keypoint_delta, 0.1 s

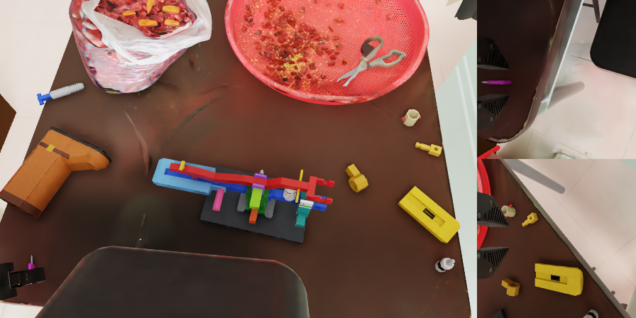R 477 639 328, -34 87 37, -74 0 -68, 28. L -407 781 139, -8 96 25, -97 -1 -25, 34. Camera 819, 0 89 45, 100 0 0

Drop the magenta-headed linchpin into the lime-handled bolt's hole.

R500500500503500503497500497 L499505501501500500501500499
